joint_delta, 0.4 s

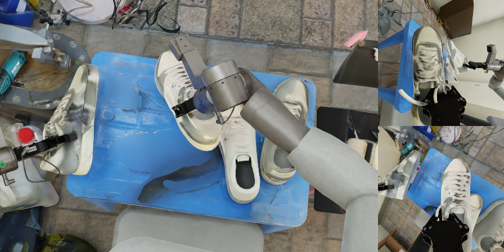R joints 51 16 -71 -76 107 61 -43, 419 43 208, 5 33 -94, 52 -82 -26, 12. L joints 19 40 -6 -74 -62 50 -49, 332 308 156, 50 -76 -42, 5 -45 89, 19. Camera 109 -7 1269, 25 3 -97, 12 -99 0

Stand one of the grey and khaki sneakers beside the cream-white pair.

R387409479505477181426488 L500500500500500500500481
